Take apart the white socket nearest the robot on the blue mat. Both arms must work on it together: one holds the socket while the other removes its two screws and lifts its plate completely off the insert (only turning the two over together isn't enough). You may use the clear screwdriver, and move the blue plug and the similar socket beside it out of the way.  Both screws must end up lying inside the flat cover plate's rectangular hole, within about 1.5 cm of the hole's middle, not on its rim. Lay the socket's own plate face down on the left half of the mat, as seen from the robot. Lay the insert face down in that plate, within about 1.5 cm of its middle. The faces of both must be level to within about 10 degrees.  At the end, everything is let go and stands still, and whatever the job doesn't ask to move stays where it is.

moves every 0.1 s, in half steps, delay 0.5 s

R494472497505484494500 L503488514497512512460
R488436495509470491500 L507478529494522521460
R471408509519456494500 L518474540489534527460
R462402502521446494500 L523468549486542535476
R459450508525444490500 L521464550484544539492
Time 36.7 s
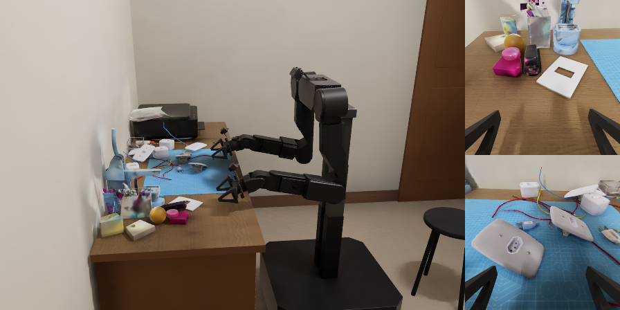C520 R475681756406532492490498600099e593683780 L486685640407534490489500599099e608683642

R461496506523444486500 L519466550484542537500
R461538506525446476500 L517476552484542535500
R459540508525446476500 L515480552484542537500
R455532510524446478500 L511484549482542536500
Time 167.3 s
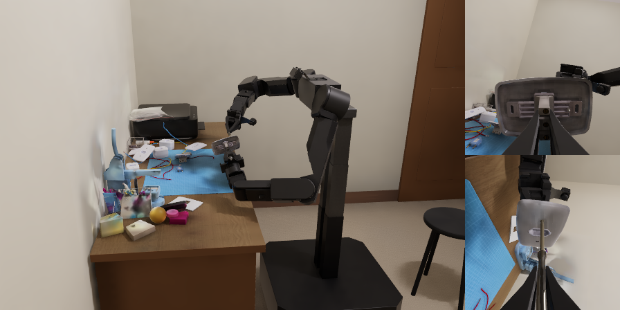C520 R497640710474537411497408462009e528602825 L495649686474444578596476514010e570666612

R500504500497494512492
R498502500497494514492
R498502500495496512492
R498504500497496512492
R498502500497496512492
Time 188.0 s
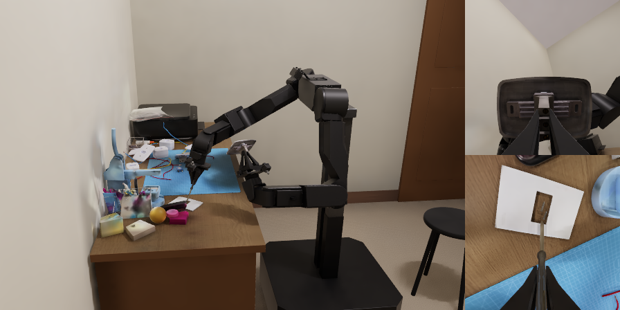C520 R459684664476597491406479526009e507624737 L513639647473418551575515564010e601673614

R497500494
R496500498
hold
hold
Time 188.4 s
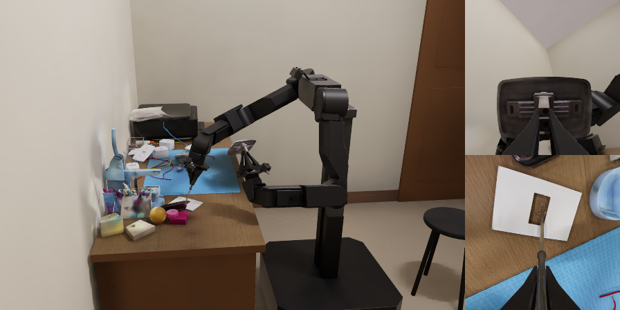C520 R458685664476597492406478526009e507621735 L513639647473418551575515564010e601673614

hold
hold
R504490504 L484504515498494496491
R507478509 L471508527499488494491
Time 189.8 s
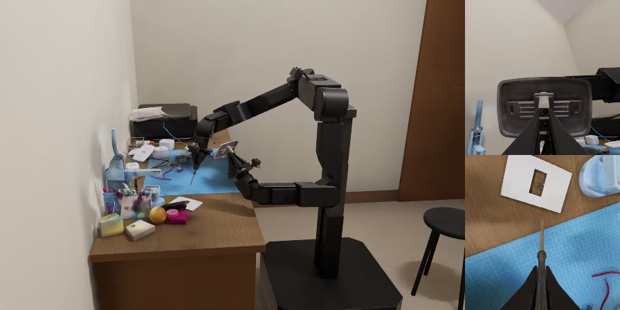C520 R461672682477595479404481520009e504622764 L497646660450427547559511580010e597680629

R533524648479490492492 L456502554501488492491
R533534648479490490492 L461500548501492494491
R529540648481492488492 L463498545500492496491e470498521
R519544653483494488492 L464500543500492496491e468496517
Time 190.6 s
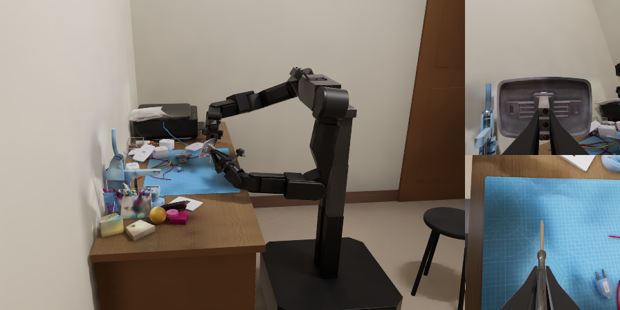C520 R477670731495581442401490495009e525621817 L478650679430437534536511593010e589684651

R519532635477498488492 L495494514e487496485
R527528629475494487492e496426524 L496496516
R528558621495494489492 L494498499
R515570594501502492492 L496498498
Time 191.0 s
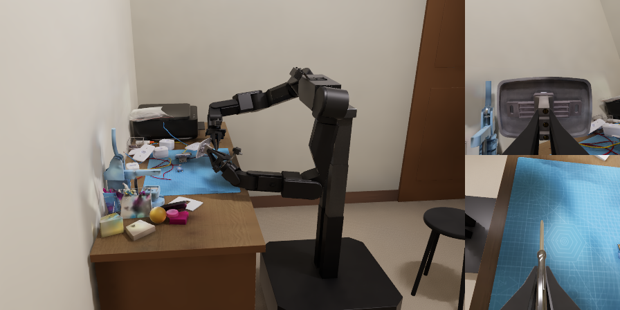C520 R483677758508571430402495483009e535622827 L475650682429438533534511593010e586684652

R509570553499504494492
R507572529499502494492 Le494496475
R508558505 Le494496475
R512552505503502494492 L502502504
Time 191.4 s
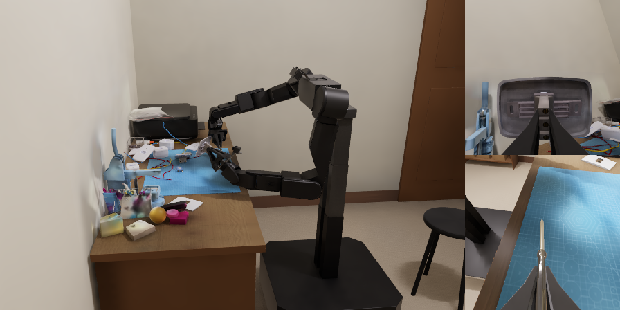C520 R486684780518554418403498477009e537619829 L475650684429438533535510593010e585684651

R511530509
R511518509e496498498
R514512503e498496500
R511510507
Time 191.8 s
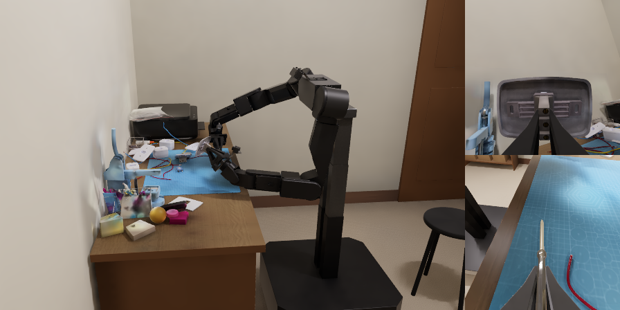C520 R486693789518551416402498478008e534619826 L474649684429438532534510594010e584684650

R501500506
R499500508
R501500506
R502500504
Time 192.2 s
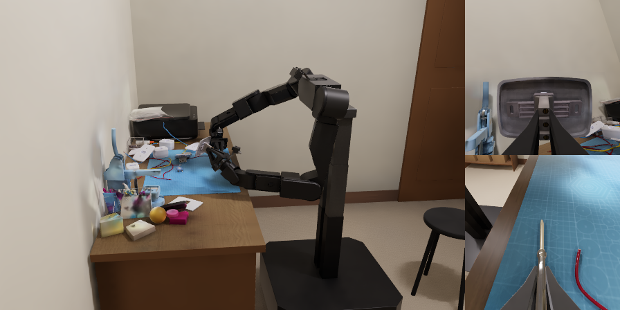C520 R487698789518551416402500479009e532622824 L474649684429438533534510593010e584683648

hold
R500500502502500500522
R500500502502500500522
R500498502500500500517
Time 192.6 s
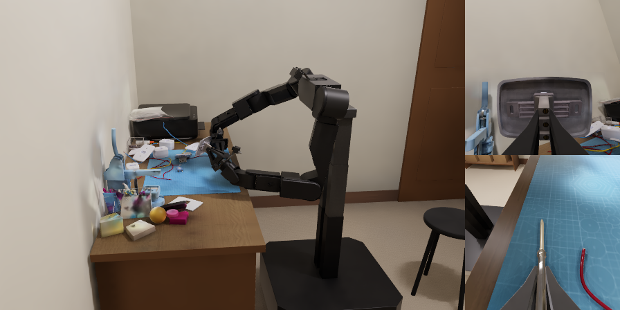C520 R488699789519551416402501479008e532622824 L474649684429438533535510593010e584683648

hold
R500482502
R500466502
R499436494497500508540
R500418484494502516540e537452548
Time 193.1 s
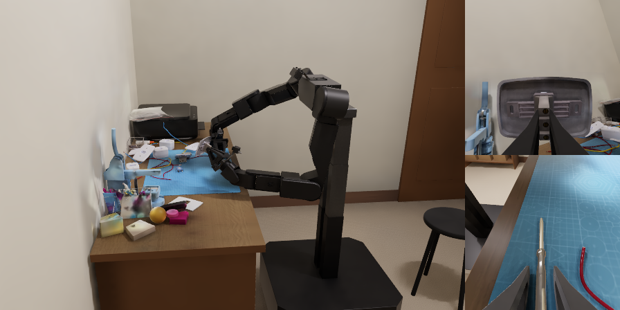C520 R488699790519552417402501479027e532621824 L474649684429438533535510593010e584683648

R500414444484502539540e566470559
R501424412480502556537
R520432385472502557525
R532446383474500556510
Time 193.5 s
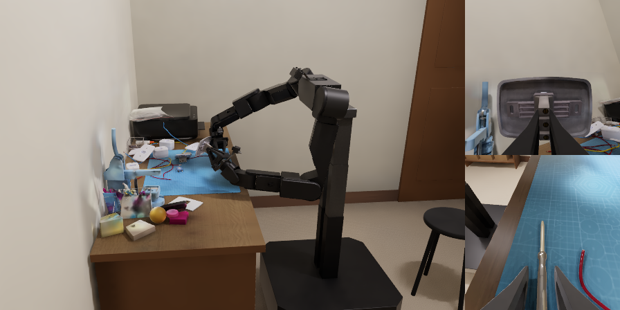C520 R488696789519553417402501479036e534619826 L474649684429438533535510593010e584683648

R530446386478500556500
R521440388478504558500
R521446390484506559500
R527460388490508557500
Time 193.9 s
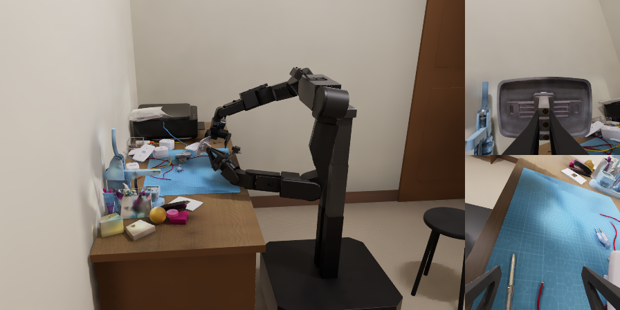C520 R482679777495546411407466487094e545615835 L474649684429438533535510593010e584683648

R526466382492510558500
R527470370492512556500
R527474376497516554500
R524478386499518552500e496598439
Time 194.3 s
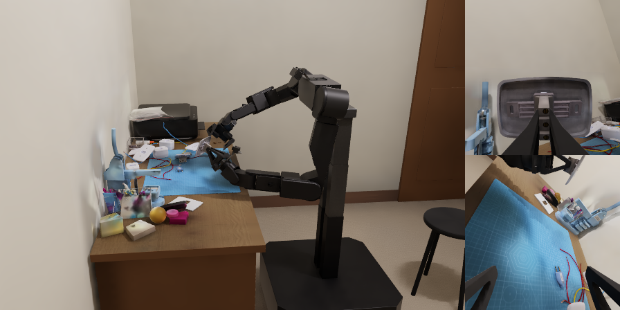C520 R482668757472527408432427499098e553621838 L474649684429438533535510593010e584683648

R521482392501520552500e493600429
R517484393499522550500
R515482395499520550500
R512486397501522550500
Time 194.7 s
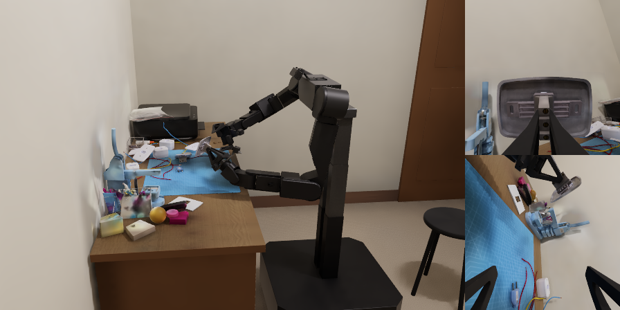C520 R482661737450511414474404503098e554632834 L474649684429438533535510593010e584683648

R509508435502512524500
R505520472
R499518506
R499516506
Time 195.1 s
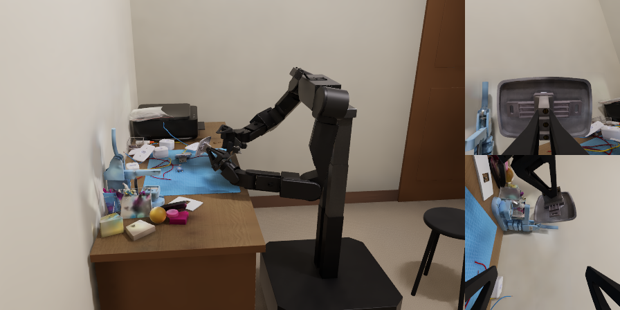C520 R482655718435488425520402498098e551649821 L474649684429438533535510593010e584683648

R499516506
R499516506
R499514506
R502512504
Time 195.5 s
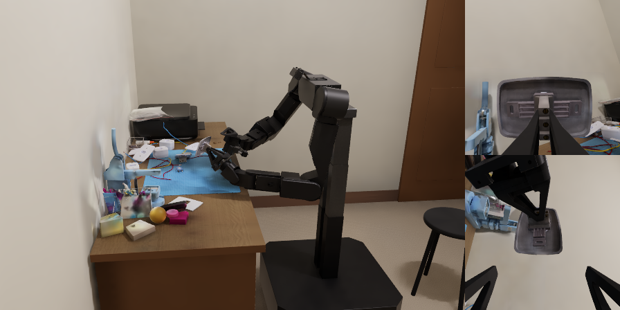C520 R484652706434475429537407497098e549658810 L474649684429438533535510593010e584683648

R502506502
hold
hold
hold
R489496489498500498500
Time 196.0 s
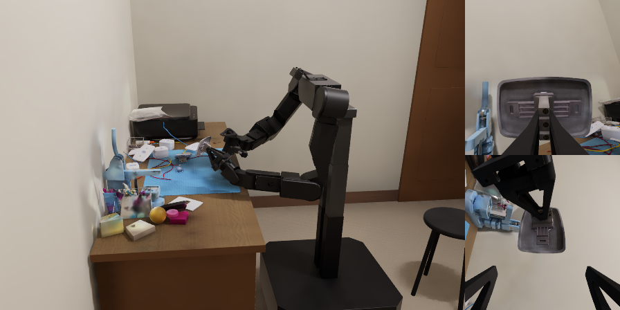C520 R484653707433477429537407496098e549658810 L474649684429438533535510593010e584683648

R478490480496498496500
R465482464497496494500
R462468454494496497500
R474460455492496501500
R480472462494496501500
R479480468
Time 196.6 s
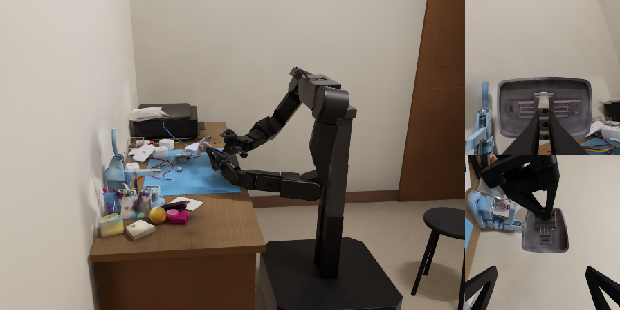C520 R483655707433479429534406496098e549658810 L474649684429438533535510593010e584683648

R477478468
R487476471
R489478473
R488478475
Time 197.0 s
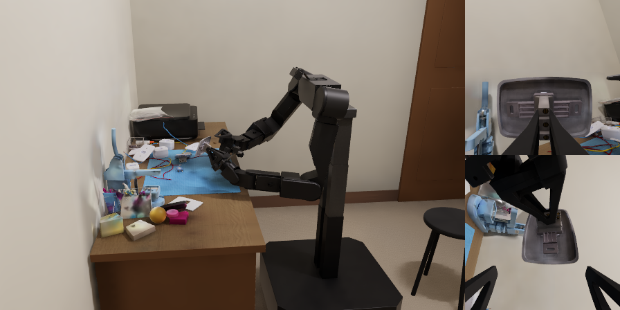C520 R478654702433481428530405497098e544658806 L474649684429438533535510593010e584683648

R487476471
R487476471
R487478471
R490480475
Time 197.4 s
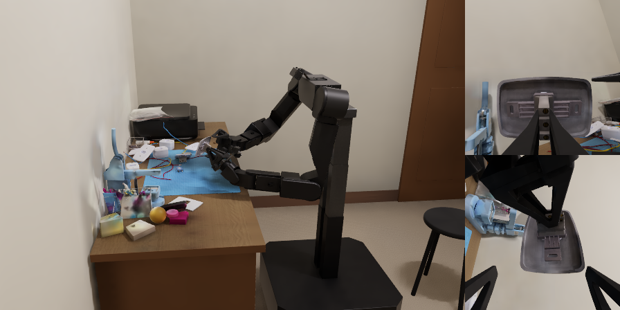C520 R475653700433481428531405497098e542658803 L474649684429438533535510593010e584683648

R494480477
R496480481
R498480482
R498480482
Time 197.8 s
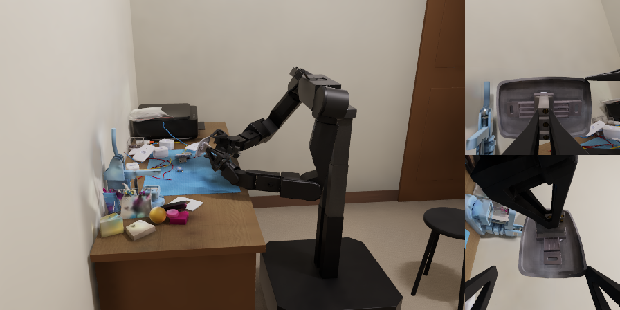C520 R473653698433481428531405497098e541658801 L474650684428438532534510594010e584683648

R498482482
R497484486
R499492494
hold
hold
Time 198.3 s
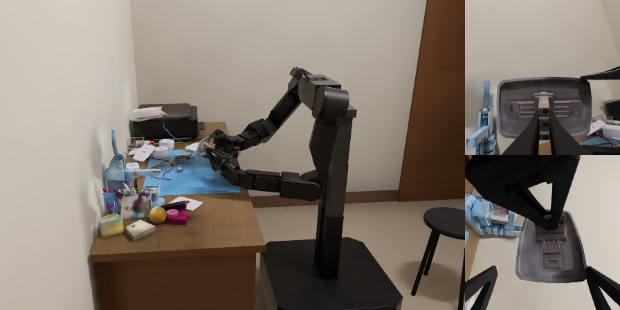C520 R472652697433481428531405497098e540658800 L474650684428438533534510594010e584683648

hold
R505496494
R507494491
R509492489
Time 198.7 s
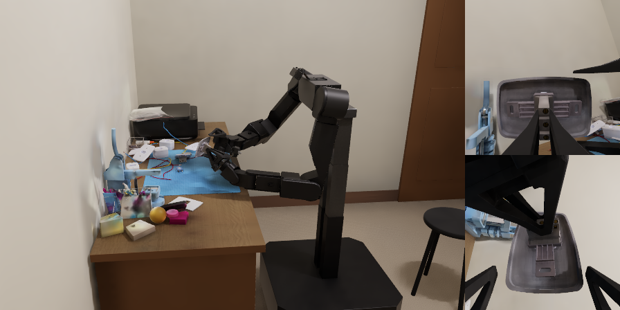C520 R472650695434479428531405498098e539658799 L474650684428438533534510594010e584683648

R507492493500500500467
R504494496500500500467
R506492497500498502481
R506496499500498502487 L500496500
R504496498500500502487 L500496500
R504498498500500500487 L502496500
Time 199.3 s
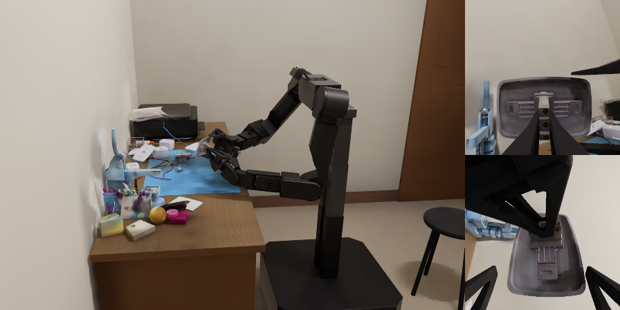C520 R472651694433480428531405498092e539659798 L474650684428438533534510594010e584683648

R506496499 L502496500
R506496499
hold
hold
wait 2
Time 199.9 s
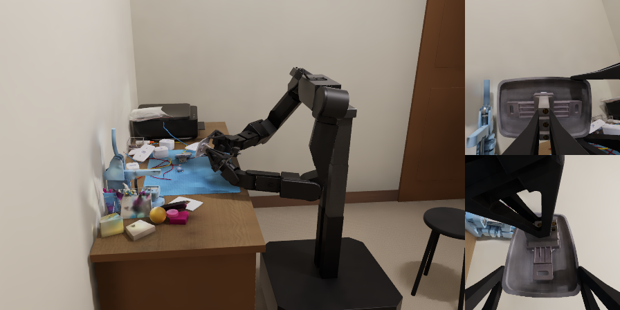C520 R472650694433480429531405498080e538659798 L474650684428439532534510594010e584683648

R498500502
R494498503
R481496508
R471492513
R471494531
R477494550 L500502504
R501510566495502487490 L499502506e495498485
R520528580491502471490 Le495496485
R525540567487498454490 L504506480
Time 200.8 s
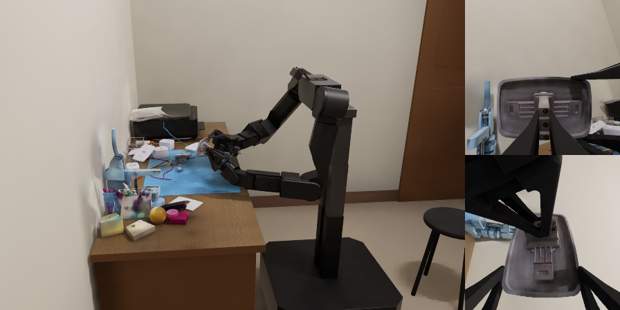C520 R472650694434480428530405499080e538658798 L474650683428438532533510594010e584683648

R518548544482492440490 L509504467
R509532533480492442490 L519506450
R506526537480494442490 L526504438500496498491
R506536543482498440490 L530512443490496477491
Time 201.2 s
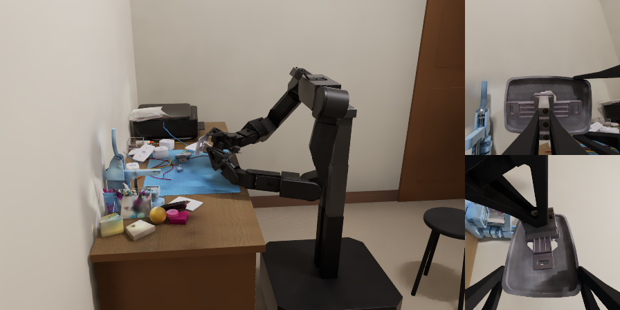C520 R471649700434481427524403504080e540656802 L475649685429438533535509593010e584683647

R504544543482500440490 L529510455482498460491
R505548535484504440490 L534490465482500464491
R505558535486510438490 L527482473480500464491
R505564531488514437490e530520501 L522482480480500462491
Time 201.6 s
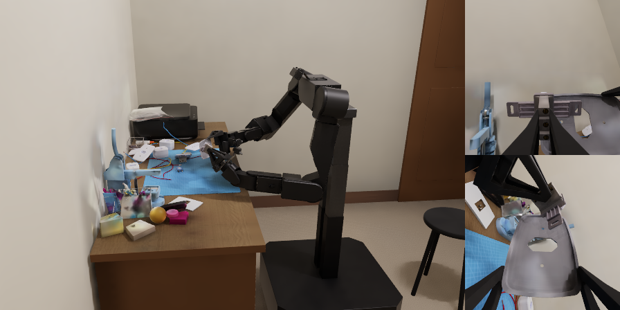C520 R475657706435500424478404519080e546656810 L476650680429438534535510593010e586683642

R507574527491516435490 L522484482480500462491
R506570519487518434490 L520486484482500462491
R509572507485516434490 L516486485482500462491
R507580509488514442490 L511488489480502462491
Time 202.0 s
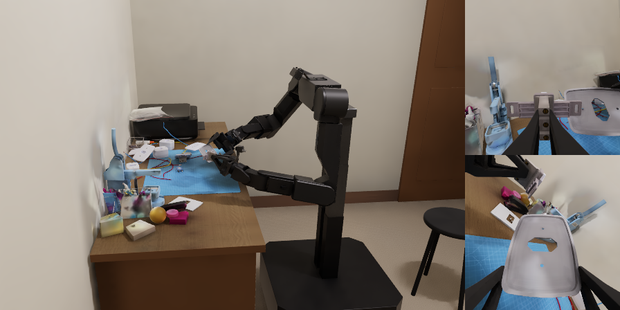C520 R478664710441516421437429532080e549655813 L480654672414468540538511592010e595682634

R503592512491514451490 L507482493480502462491
R499592514493514467490 L504486496480502462491
R497588510498510482490 L505492507482504462491
R499558508499506488490 L503500508482502460491
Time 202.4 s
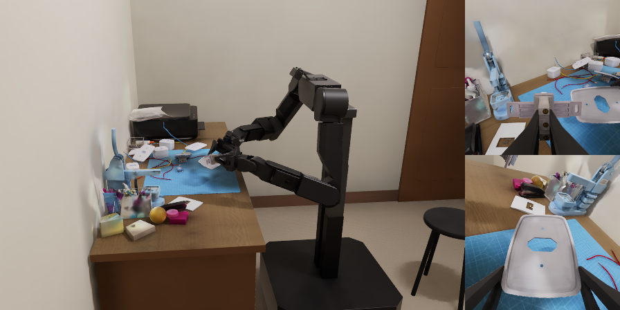C520 R482675713447536423416470544080e554659812 L484657669410506543543511590010e597679627

R497532508503504494490 L501500508482502460491
R499516506 L503504514482504458491
R500514504 L498510516482504458491e414456471
R500516504 L498518518483504454491e403414426
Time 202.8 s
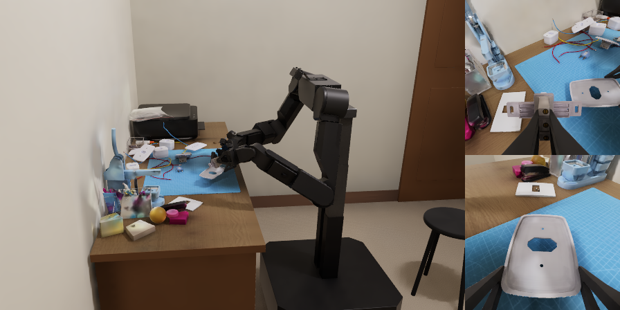C520 R483688713453544423414497551080e556662809 L486658667418542539547510588010e588676622

R500514504 L499526508475504453491
R502514504 L499530494470502455491
R502510502 L500532496469502453491e380316430
R500506502 L499524494479502472491e429388471
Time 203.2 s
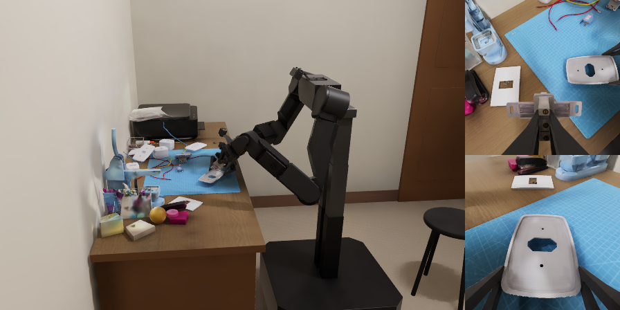C520 R483692714453545424415499552079e557663808 L488660668437571531550507586010e573670618

L493512487489500493491
L507520491499496494491
L507518491499496494491
L505512492
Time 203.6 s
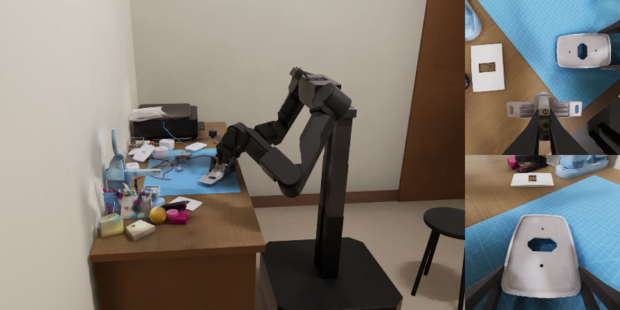C520 R483693714453546425415499553079e557664808 L489664672466591523553499585010e553647603

L503512492
L503508494
L504506496
L504504498
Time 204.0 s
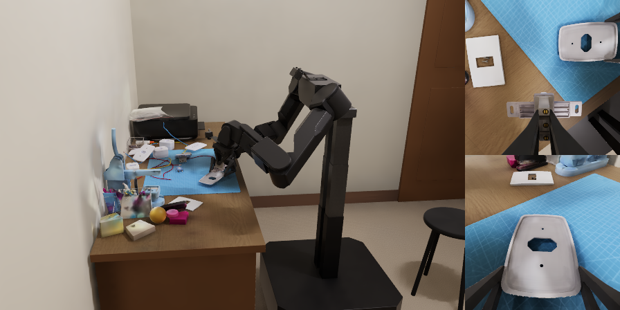C520 R483694715453546425415500553079e557664808 L487664672471594517554501584010e545635600

L502504500
hold
hold
hold
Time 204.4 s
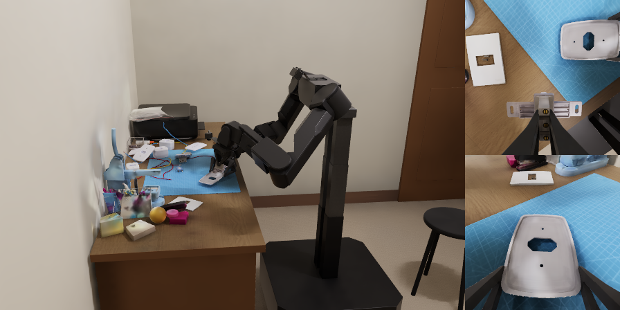C520 R483694715453546425415500553079e557664808 L487665671472595516554501584010e545635600

R500506500
R500512500
R500514500
R502514500
R502516500
R502514500
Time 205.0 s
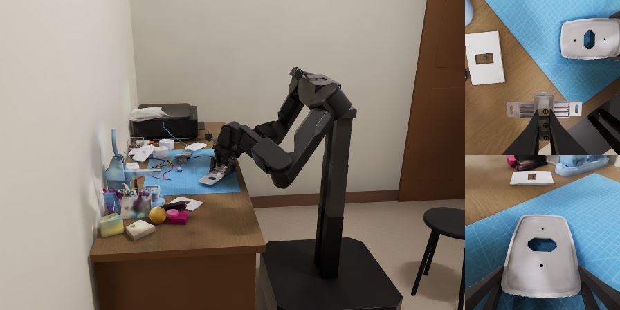C520 R483694715453546425415500553079e557664808 L488666671473595516554501584010e545635600

R502516500
R502516498
R504518498
R506522501
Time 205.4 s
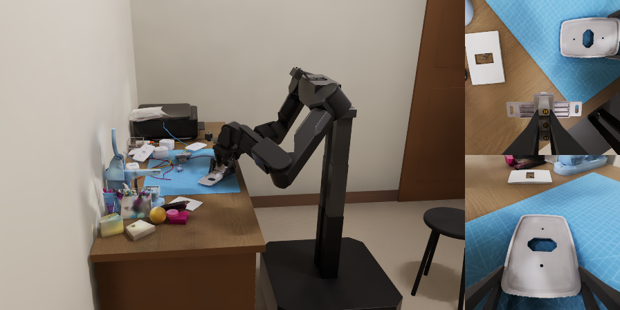C520 R482696715452545425415499553079e557664808 L488666670473595516554501584010e545635600

R506524503
R506526503
R506524503
R508522503
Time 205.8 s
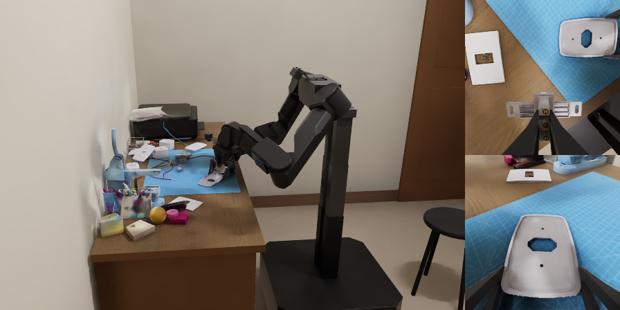C520 R482697715452544425416499554079e557664807 L488666670473595516554501584010e545635600

R508520503
R508518503
R508516503
R500500500500500500490
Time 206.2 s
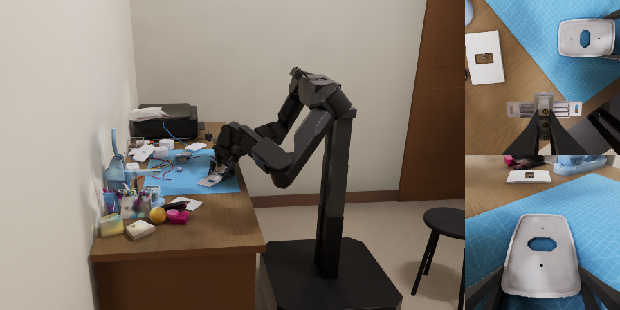C520 R481698714451543424416499554079e557665807 L488666670473595516554501584010e545635600

hold
R500500502
R502498502
R502496502
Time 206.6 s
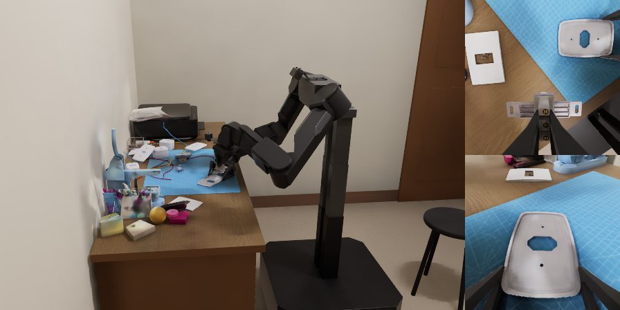C520 R481699714451543424416499554079e557665807 L488666670473595516554501584010e545635600

R502494504
R502494504
R502494504500500500521 L494506519
R502494504500500500521 L486512541
R502494502500500500516 L477516566e451490543
R504496502 L474518578e443482550
R504496502 L474508558
R507490509 L474510558
R511486513 L475518564e455484552
R510482517 L473514564e453474548
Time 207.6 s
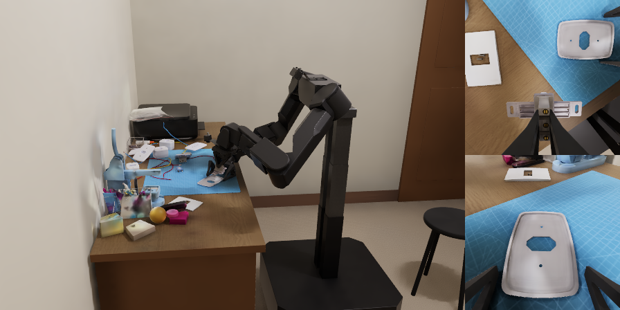C520 R481699715451544425416499554097e557665807 L487669674474595516552500585010e543636603

R505470533 L472508557498504504491
R506460541 L470514561
R504460539 L480518558
R499454550499502506500 L483520545e472482541
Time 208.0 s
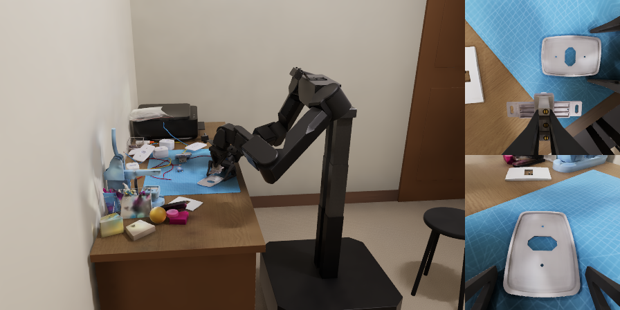C520 R482699714452544424416500554098e557665807 L483673687475595516553499585010e534635612

R498446562 L485528529e477480528
R495448568501502506500 L486526517494502501491
R493450570503502506500 L492526521
R495448566 L496528522
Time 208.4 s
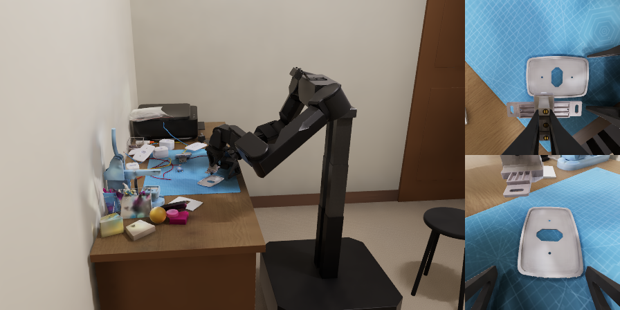C520 R486697718453546424415501553098e560663811 L478676699475595517554499584010e527632622

R495448572 L496530516
R492450578 L501524510
R493450574 L503512508e495494506
R495452566 L499498508e492486503
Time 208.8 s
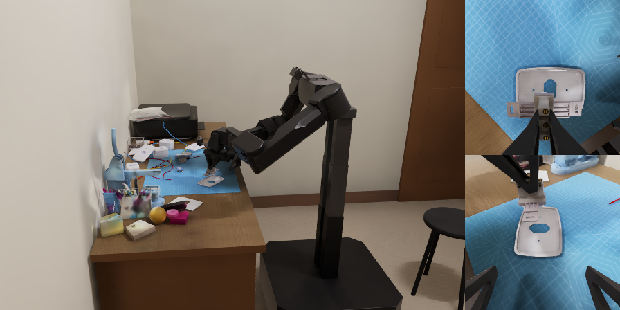C520 R488690728453545424415501553098e564657820 L476682704475595516553500585010e523631627

R493462546 L499496506
R494466536 L491486505
R497466532 L493490505
R494468538 L497492506
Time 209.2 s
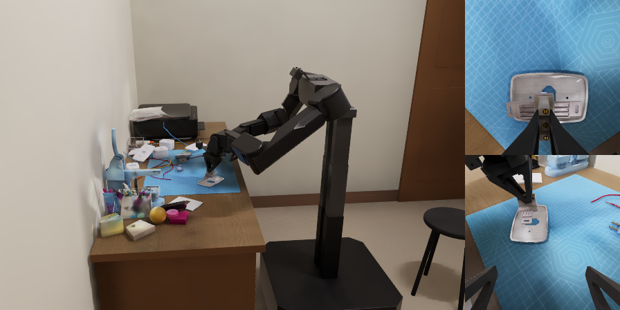C520 R488683741453546424415501553098e567649828 L475687705474595516553500585010e523633630

R492470535 L499494506
R493472525 L500496504
R494476521e509488509 L500498504e494486501
R494476521e507490509 Le492484499
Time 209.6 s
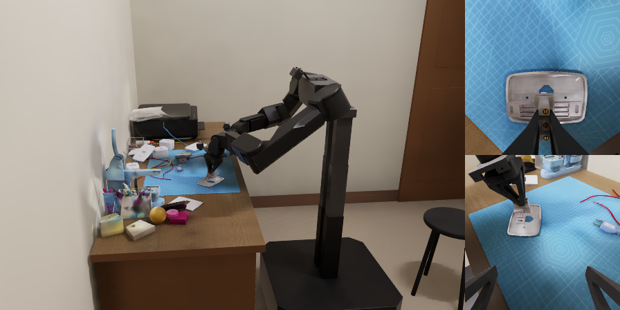C520 R489678749453546424415501553098e569642834 L476688706475596516554500584010e523632630

R492476521
R494478521 L502504498
R492478523 L504504500
R492482517 L502504500
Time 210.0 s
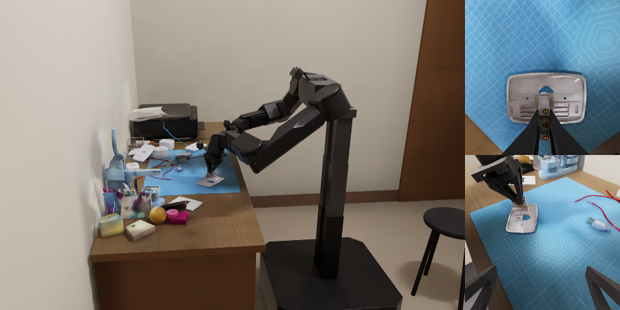C520 R489676754453546425415500553098e570638837 L476687706474595516554500584010e522631630

R493484511 L504504500
R493486509
R493486509
R491486509
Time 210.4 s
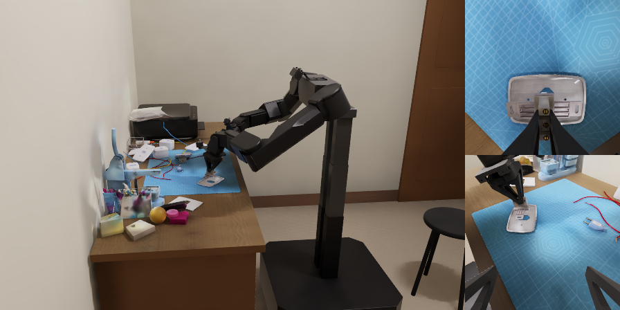C520 R489674756453545424415500553098e572637837 L475687706474595516554501584010e522630631

R491484509
R493488507
R496490504
R496494500
